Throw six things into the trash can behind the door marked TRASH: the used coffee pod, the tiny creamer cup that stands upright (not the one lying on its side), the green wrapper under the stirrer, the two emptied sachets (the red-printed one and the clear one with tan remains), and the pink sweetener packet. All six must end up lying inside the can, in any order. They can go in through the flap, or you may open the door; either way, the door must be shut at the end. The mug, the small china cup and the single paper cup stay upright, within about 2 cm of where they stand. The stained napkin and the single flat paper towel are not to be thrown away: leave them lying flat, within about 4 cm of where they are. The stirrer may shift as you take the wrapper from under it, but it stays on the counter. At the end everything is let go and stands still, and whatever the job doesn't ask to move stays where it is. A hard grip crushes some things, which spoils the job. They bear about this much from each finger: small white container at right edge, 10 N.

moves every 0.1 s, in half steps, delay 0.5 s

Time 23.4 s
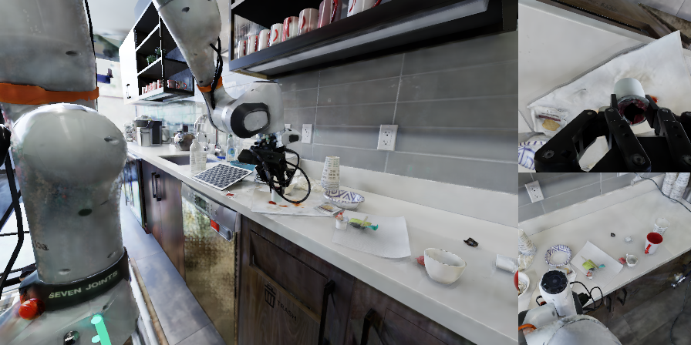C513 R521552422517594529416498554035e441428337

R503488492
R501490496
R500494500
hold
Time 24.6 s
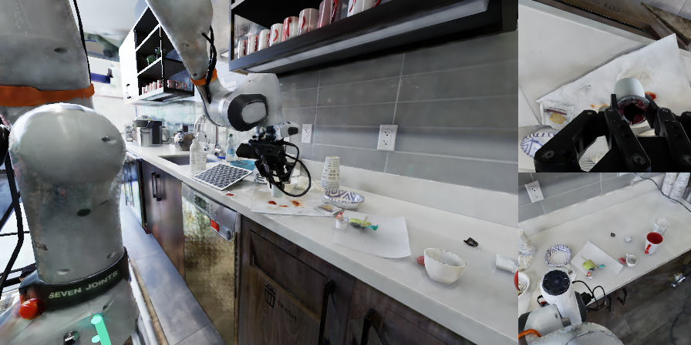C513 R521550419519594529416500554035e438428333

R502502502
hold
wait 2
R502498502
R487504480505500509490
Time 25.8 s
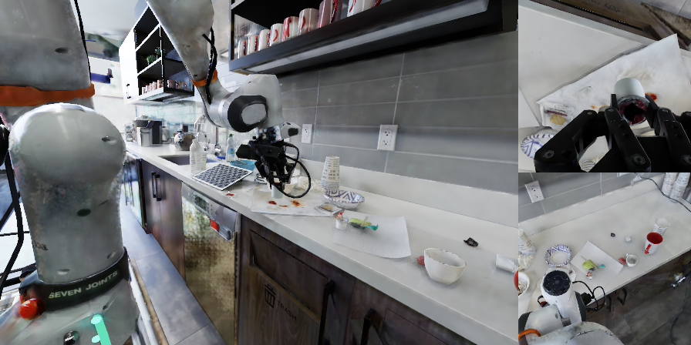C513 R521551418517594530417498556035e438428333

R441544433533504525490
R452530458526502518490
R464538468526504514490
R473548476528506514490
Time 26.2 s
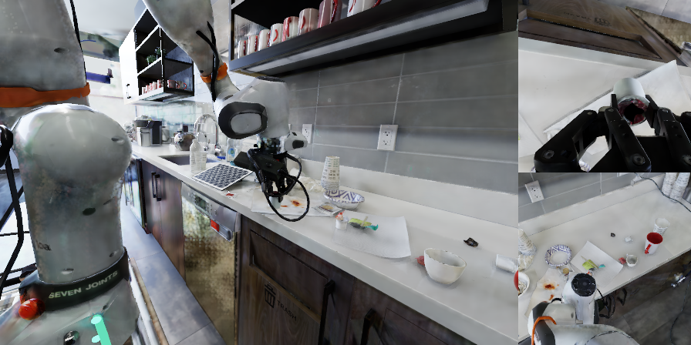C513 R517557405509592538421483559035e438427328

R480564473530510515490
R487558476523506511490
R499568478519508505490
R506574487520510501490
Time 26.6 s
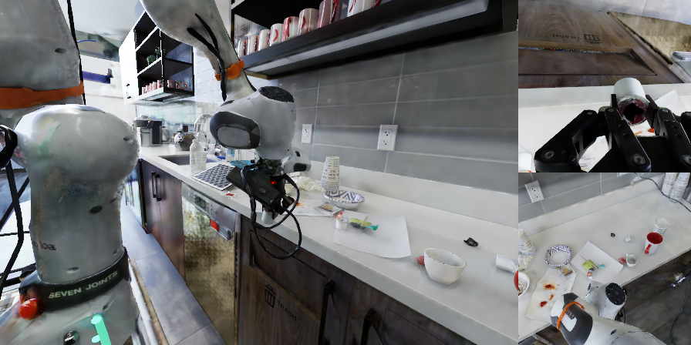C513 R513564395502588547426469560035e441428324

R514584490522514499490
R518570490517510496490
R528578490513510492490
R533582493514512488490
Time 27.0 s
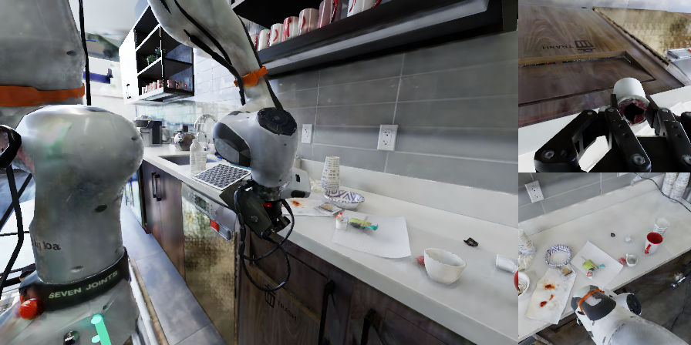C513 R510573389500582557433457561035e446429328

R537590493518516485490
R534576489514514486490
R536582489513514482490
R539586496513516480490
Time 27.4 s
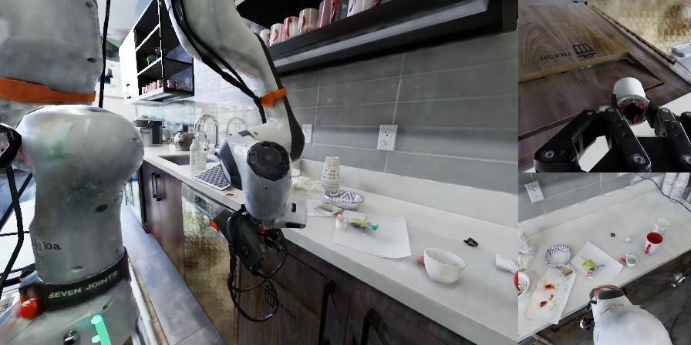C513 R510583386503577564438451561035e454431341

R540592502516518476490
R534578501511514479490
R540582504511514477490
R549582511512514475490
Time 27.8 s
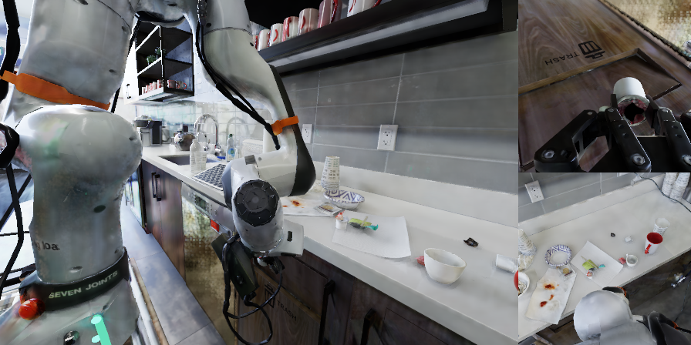C513 R512594385511571569442448563035e464439356

R556586518516518472490
R549570513512514475490
R555562526514510476490
R565550540514508476490
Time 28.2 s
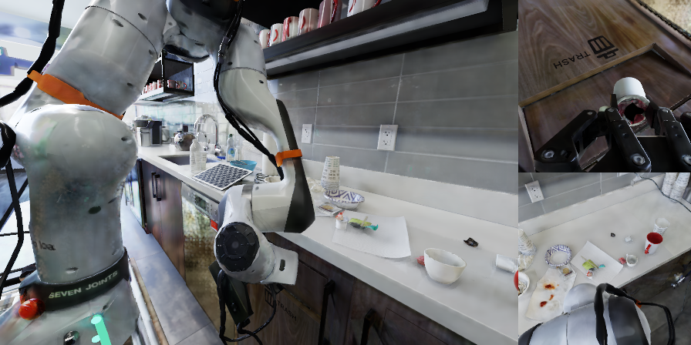C513 R515607385523565573444447564035e475453369

R575540554516508474490
R579530566516506476490
R580522573516504476490e535556499
R568512559513504480490e529540492
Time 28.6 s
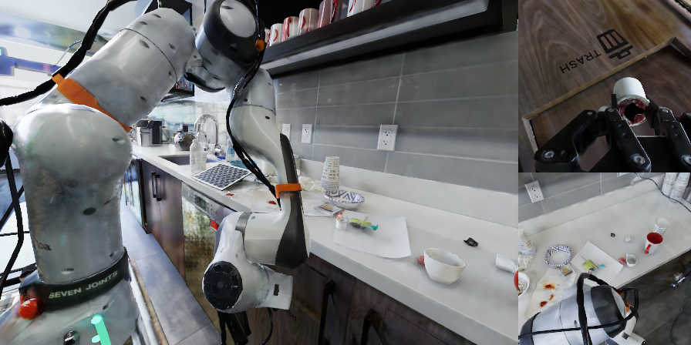C513 R518617388531558575446446565035e483465375

R572508561513504480490
R576506562513504480490
R571502553511504479490
R572502559513504480490e524536491
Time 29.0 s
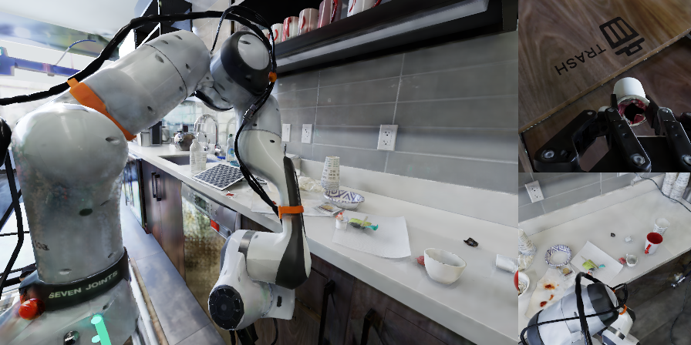C513 R525623397536550579444444561035e488475378

R572500561513504480490e526536488
R574498562513504478490
R566492546509504479490
R565490542509504479490
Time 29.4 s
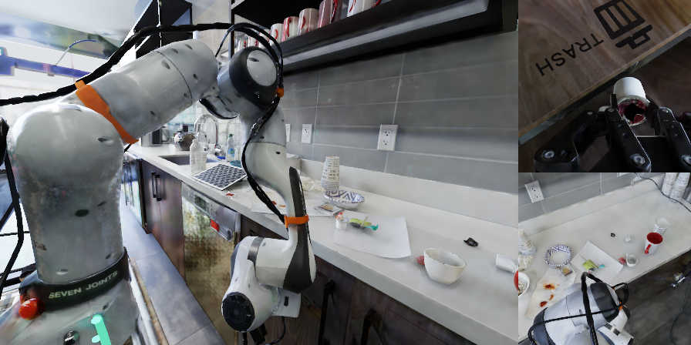C513 R531626405538544581443442558035e491480378

R561486539509504481490e519516483
R561482539509504481490e519512479
R561480537509506481490
R558480533507504481490
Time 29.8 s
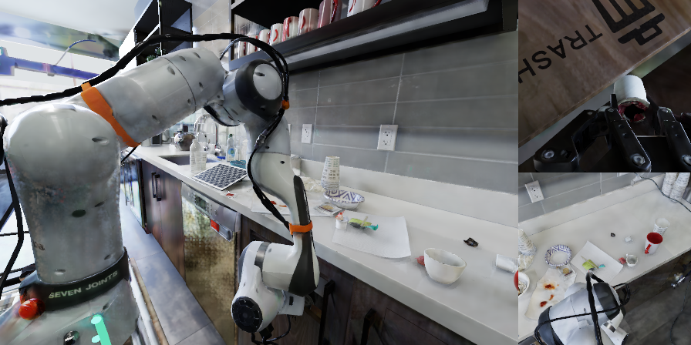C513 R535629413539539583442441555035e494485377

R554480530505504482490
R552482530505504482490e515504482
R552482532505504482490e515506480
R550484530504504484490
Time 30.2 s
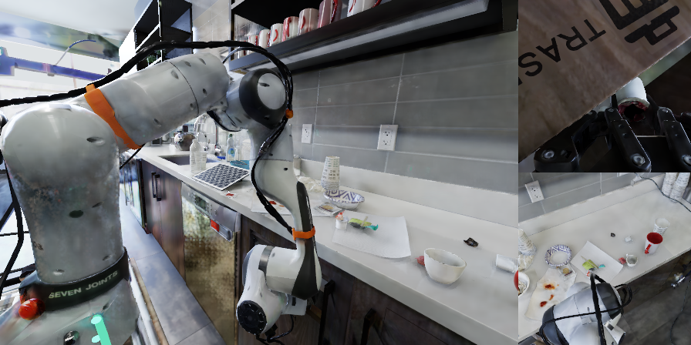C513 R538630416540536584441440554035e496488376

R545484523502502484521
R542484518500502486521
R538486516500502486521
R536484514500502488514
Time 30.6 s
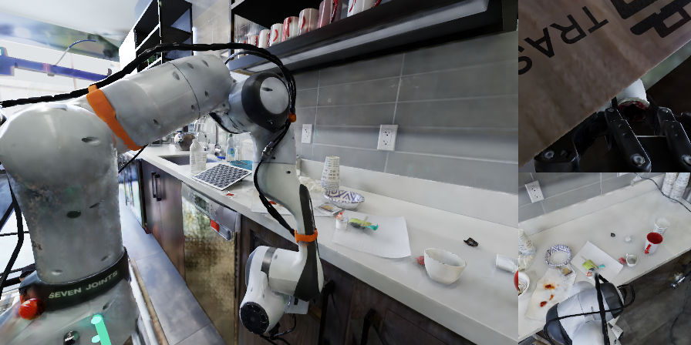C513 R540630419541533585440440553035e497490374

R533484511500502488500
R529484510501502490500
R527484508501502492500
R521486505501504494500
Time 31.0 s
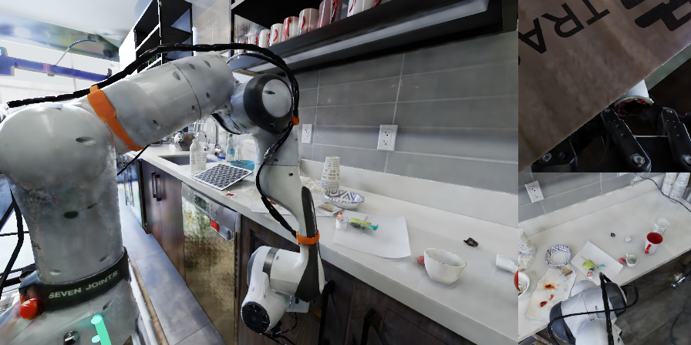C513 R542630420542532585440440552051e498490373

R516488500
R509492497
R505492497
R503494496
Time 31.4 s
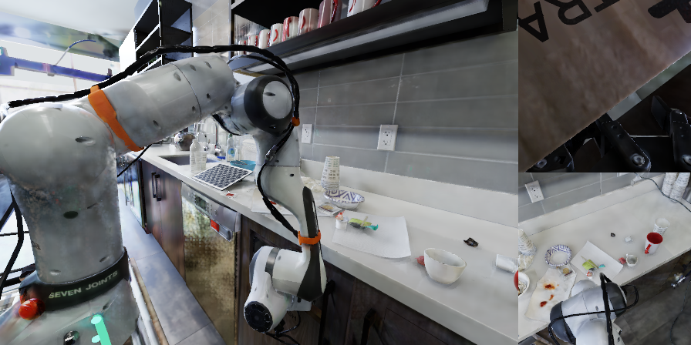C513 R544630422542531585437442552056e498491373

R501494496
R500494498
R500494498
R500494498
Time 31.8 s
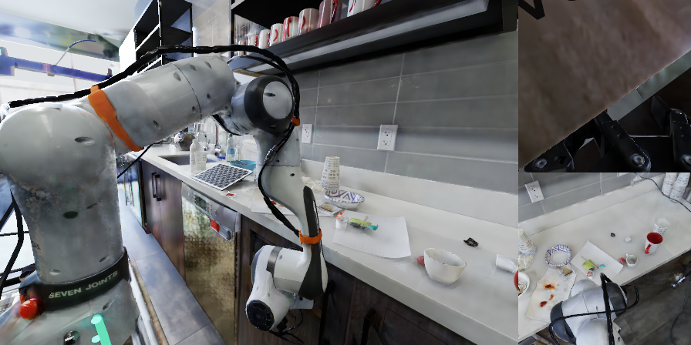C513 R546629422544530585437443553056e499491373

R498494498
R498494498
R498494498
R498494498
R498494500
R496494499
R496496499
R496496499
R496498501
R498498502
R497498504
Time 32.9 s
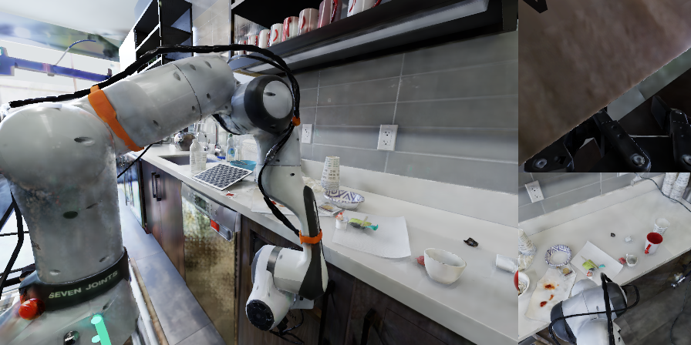C513 R546629422544530584437444553056e499490373

R497498504
hold
hold
hold
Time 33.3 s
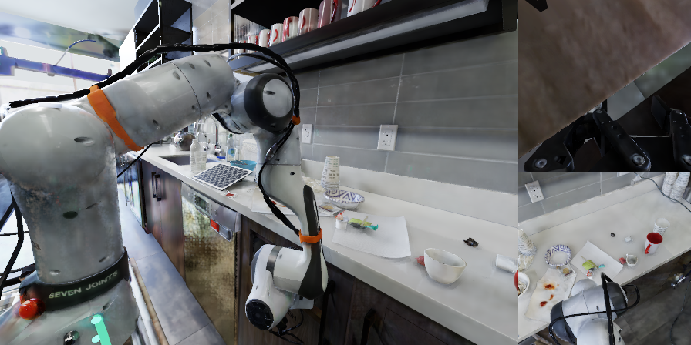C513 R546629421545530584437443554055e498489372

hold
R486496488498498502500
R476492472495498503500
R461486448491498507500
R450482430487498506500
R457482439489496506500e499454478
R453480436487496506500e498450473
R449478432487496506500
R460484441487496504500
R455484433485496504500
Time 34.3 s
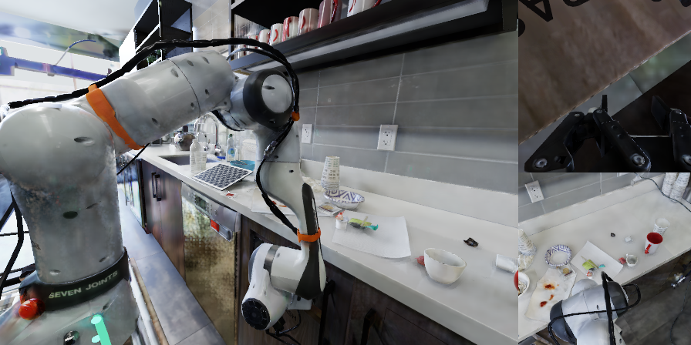C513 R543628417545534583439443556055e498486372

R452486426483494506500
R457492437485494504500
R450494430483494508500
R441498422478494509500
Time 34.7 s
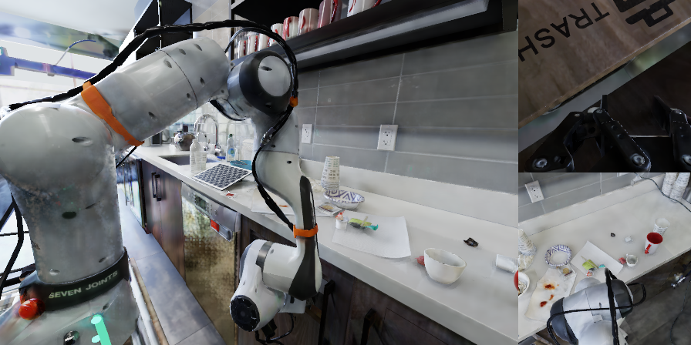C513 R536625408544539581442444559055e497480369

R438506426478494511500
R415490431473492520500
R396472440469490532500
R384448463468488542500
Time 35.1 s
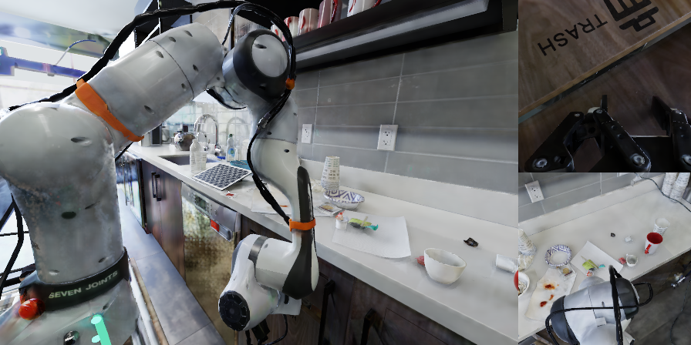C513 R532620400543543579443445561055e495473367

R385426483467490548500
R390410504468492552500
R392404518470492552500
R395402529470494552500
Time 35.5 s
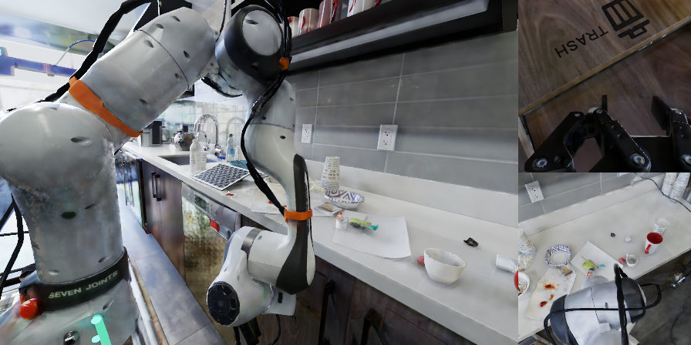C513 R524618392540553575446447566055e490464363

R400404532470496550500
R407404539467502548500
R414406546461506543500
R425406558456514536500
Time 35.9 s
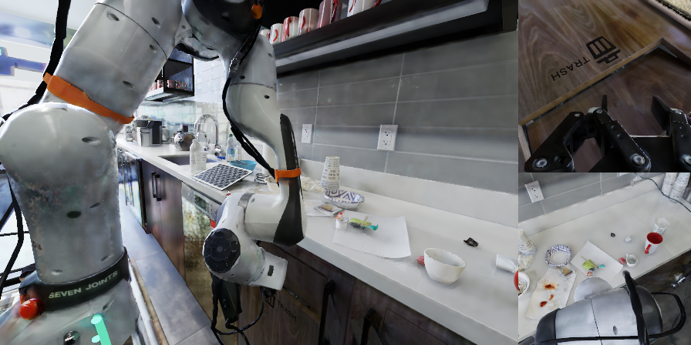C513 R510606393522570568457444571055e475447358

R431408567453518531500e391466443
R442410578448524525500e407474448
R450410590443530518500e419482449
R459410601438536511500e433488462
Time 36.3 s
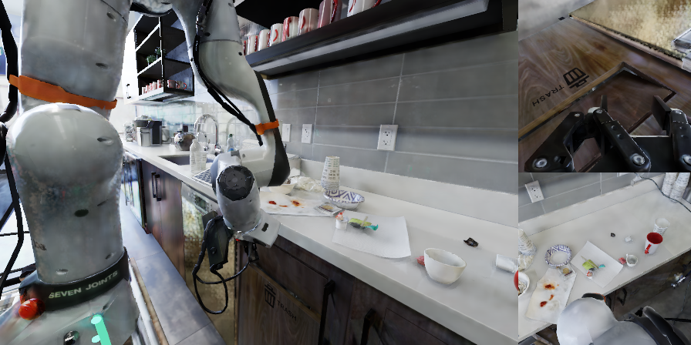C513 R496591401503580559471444578055e456434350

R463408616433540504500e445492478
R465410628430546496500e458496496
R471424611439542491500e469498503
R476426620437546487500e485502522
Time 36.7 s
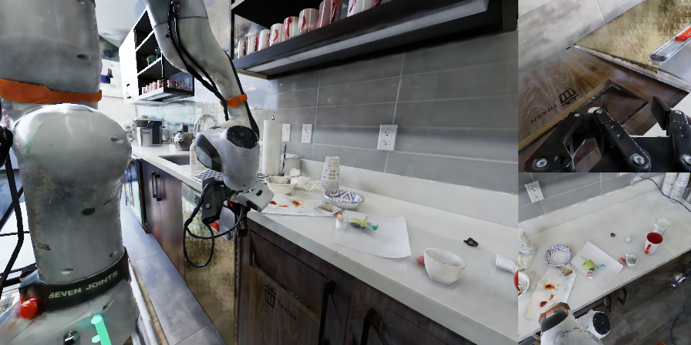C513 R489579409494588547482453586055e443429342

R480438606444544486500e498504530
R483444613442548479500e513508546
R487450617443552473500
R493464600453546475500e539514564
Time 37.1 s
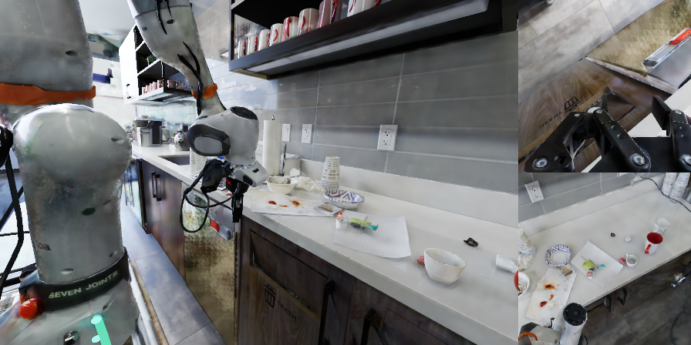C513 R485572417492594533489466593055e437428339

R494474608458548468500e557518581
R495484617463548466500
R492500620467546465500e588534616
R490512624473544466500
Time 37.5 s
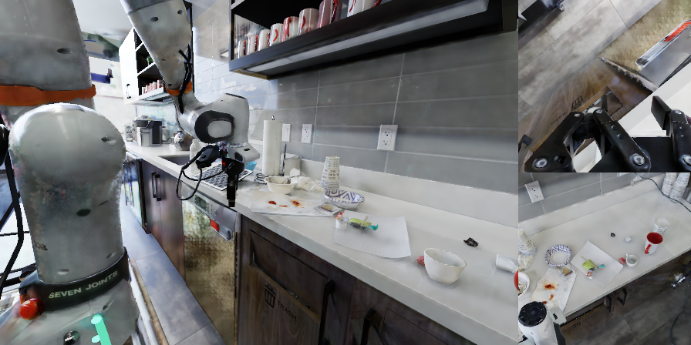C513 R481564427499599517500483599055e434428339

R491526602481532477500
R491536590487526482500
R495540576486522484500
R496538570487520482500
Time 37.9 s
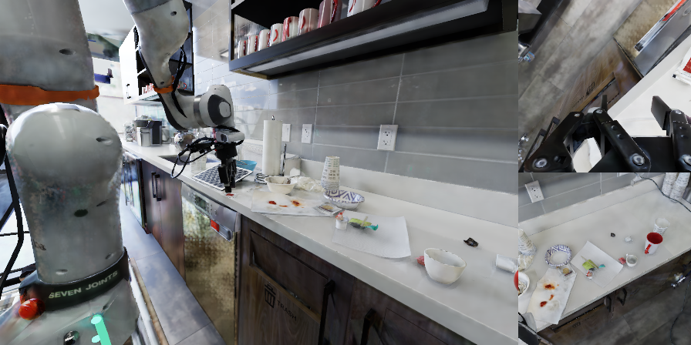C513 R479556437518598498520499598055e436429344

R493536562490514486500
R491538557490512488500
R495538550492510489500
R497538546492510489500
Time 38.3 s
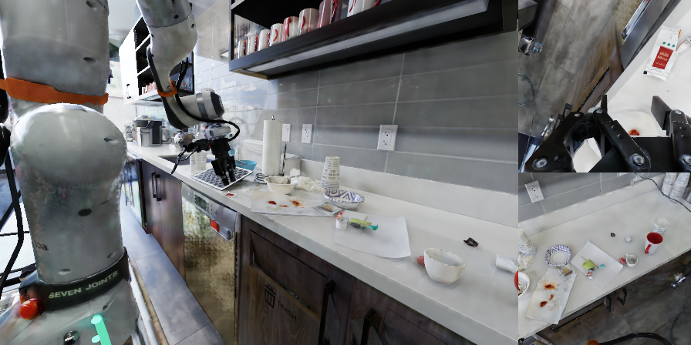C513 R478555448531594488535501594055e442432354

R497538544492510489500
R498538542491508491500
R498540542491508491500
R500540540491508491500
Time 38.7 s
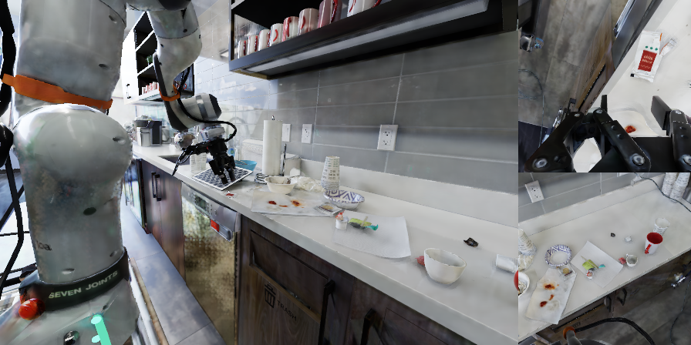C513 R476556453537591483542500591055e445435361

R501540535493506493500
R502540529492502497500
R505540523494500499500
R505538521494500499500
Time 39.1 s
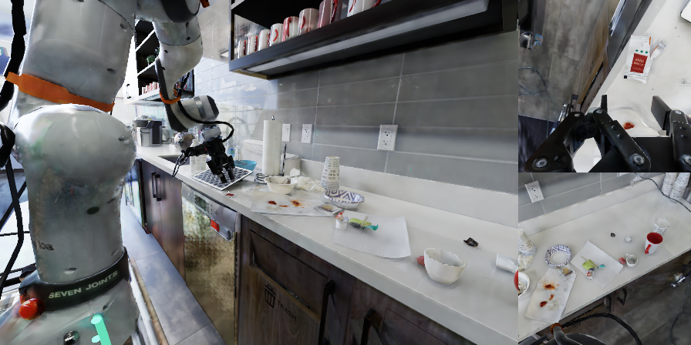C513 R475556456542589480546499589055e446437365

R505536519
R503536519
R502536516
R499534510
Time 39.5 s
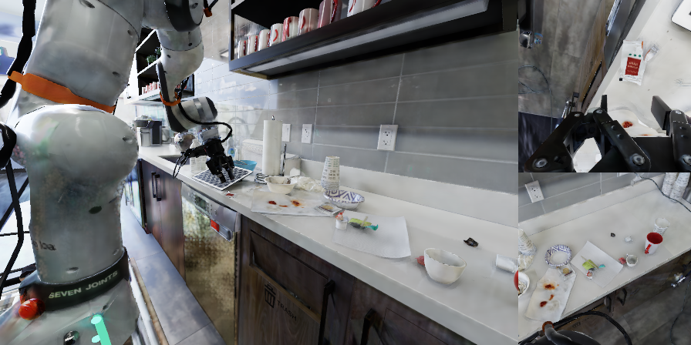C513 R475556458543587478548498588055e447439368

R497528504
R498518500
R498506498
R500496498
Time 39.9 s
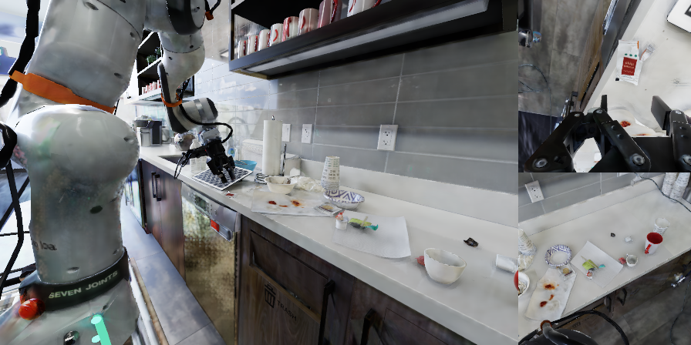C513 R475557460544587477548498588055e448441370

R500492498
R499492496
R499494496
R499494494
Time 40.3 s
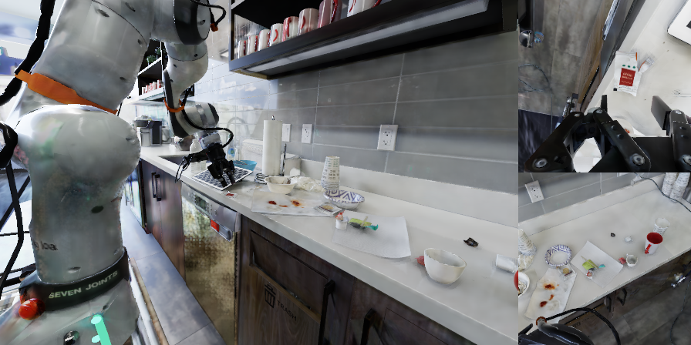C513 R475562461543587475548501588055e449443374

R499494494
R499496494
R499496494
R499500494
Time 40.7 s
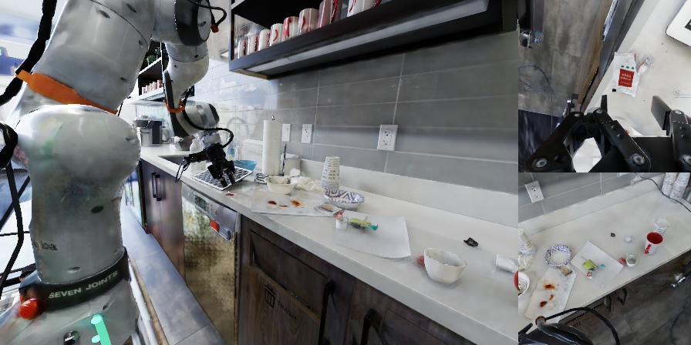C513 R475561461544587475548501588055e449443374

R499502494
R499502494
R499502496
hold
hold
